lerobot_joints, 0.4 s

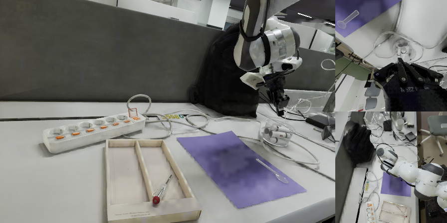R joints 9 53 -47 -98 11 137 84, 526 -429 135, -24 -42 -88, 88 -47 -2, 3. Camera 78 330 350, 80 -48 -36, -45 -88 18
{"j1.pos": 9.5, "j2.pos": 53.2, "j3.pos": -47.5, "j4.pos": -98.2, "j5.pos": 11.3, "j6.pos": 136.8, "j7.pos": 83.6, "grip.pos": 3}

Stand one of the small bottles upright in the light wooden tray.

{"j1.pos": 0.5, "j2.pos": 53.8, "j3.pos": -41.9, "j4.pos": -94.3, "j5.pos": 12.6, "j6.pos": 140.7, "j7.pos": 75.5, "grip.pos": 43}
